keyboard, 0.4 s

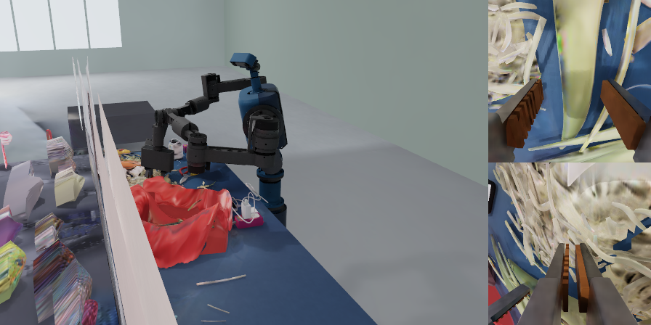R -433 781 1977, -26 83 -50, 29 56 78, 5. L -376 775 1884, -10 99 3, 95 10 -29, 42. Base. Head 30 58. Camera 822, 0 34 94, 100 0 0

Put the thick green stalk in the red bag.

L> f20 x1
